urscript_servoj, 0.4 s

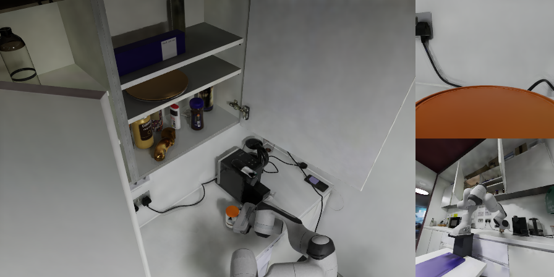R joints 48 -79 -117 -136 25 156 -87, 385 -326 90, 90 39 -20, 39 -92 -1, 72. Camera -359 496 1584, 58 -49 -64, -65 -76 0
servoj([0.8322, -1.3756, -2.0373, -2.3753, 0.4305, 2.7257, -1.5164])
rq_move(19)

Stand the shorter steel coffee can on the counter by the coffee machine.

servoj([0.8639, -1.4105, -2.0527, -2.3326, 0.4324, 2.7180, -1.5460])
rq_move(45)
